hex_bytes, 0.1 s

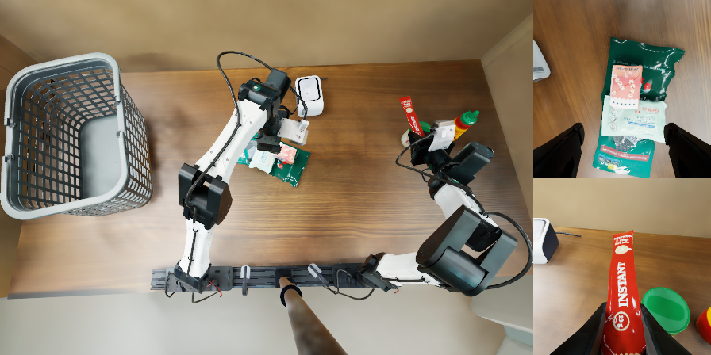R 441 762 367, -16 41 90, 98 -1 17, 30. L 23 765 357, 25 97 3, -24 9 -97, 73. Camera 905, -1 96 29, 100 2 0

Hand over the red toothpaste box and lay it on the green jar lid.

7F18398077CA7EF81DBBD8077F38197FB7E8815475
